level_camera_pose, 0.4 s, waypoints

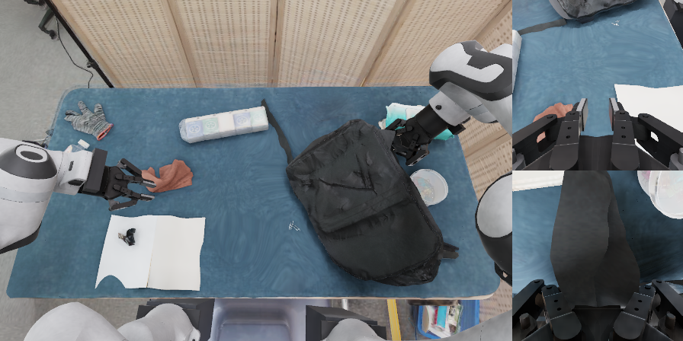R 380 722 337, -48 83 -28, 35 -12 -93, 0. L -294 691 214, 71 71 0, 0 0 -100, 26. Camera 853, -1 93 36, 100 1 0
R595681334452583472535488407000 L427673303571571500500500400026

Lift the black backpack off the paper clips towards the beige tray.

R605696336484596478530484406000 L426673303570571499499500400026
